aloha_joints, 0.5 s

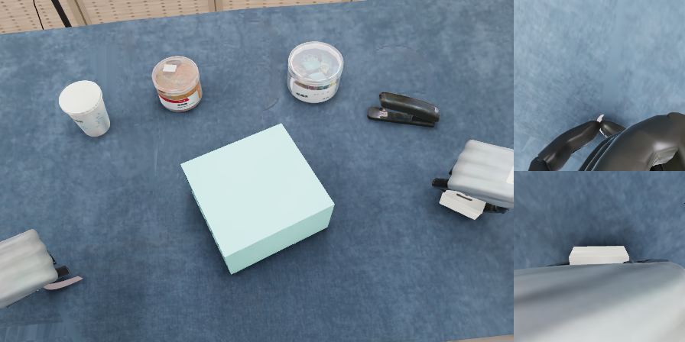R joints 38 -76 -8 -55 -114 57 0, 403 -324 28, 0 -1 -100, 57 82 0, 53, tips -13 86 127, -25 129 146, -31 82 98, -43 82 79, -60 84 69. L joints -33 -76 13 -60 121 64 10, 308 352 8, 1 0 -100, 59 -80 0, 0, tips -3 91 110, 16 100 146, 20 80 97, 33 81 78, 48 86 68. Camera 131 16 633, 49 -1 -87, -6 -100 -2
[-0.570, -1.325, 0.221, -1.049, 2.121, 1.110, 0.167, 0.00, -0.003, 0.091, 0.110, 0.016, 0.100, 0.146, 0.020, 0.080, 0.097, 0.033, 0.081, 0.078, 0.048, 0.086, 0.068, 0.655, -1.328, -0.143, -0.959, -1.997, 0.999, 0.004, 0.51, -0.013, 0.086, 0.127, -0.025, 0.129, 0.146, -0.031, 0.082, 0.098, -0.043, 0.082, 0.079, -0.060, 0.084, 0.069]

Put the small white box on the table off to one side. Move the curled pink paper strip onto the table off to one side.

[-0.571, -1.323, 0.223, -1.055, 2.121, 1.107, 0.166, 0.23, -0.001, 0.090, 0.117, 0.015, 0.106, 0.150, 0.020, 0.080, 0.097, 0.033, 0.081, 0.078, 0.048, 0.086, 0.068, 0.649, -1.352, -0.147, -0.931, -2.000, 1.005, 0.012, 0.78, -0.015, 0.081, 0.132, -0.024, 0.138, 0.147, -0.031, 0.082, 0.098, -0.043, 0.082, 0.079, -0.060, 0.084, 0.069]
